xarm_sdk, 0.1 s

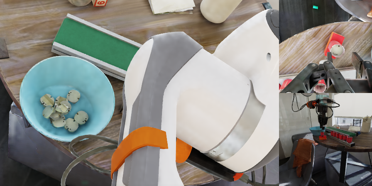R 497 -259 101, -3 10 -99, 48 88 8, 42. Camera 298 0 711, 40 -34 -85, -14 -94 31
arm.set_servo_cartesian([497.2, -259.3, 100.5, 175.6, -4.2, 151.8])
arm.set_gripper_position(399)

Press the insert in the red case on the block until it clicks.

arm.set_servo_cartesian([492.7, -249.4, 96.3, 176.6, -1.8, 166.8])
arm.set_gripper_position(395)
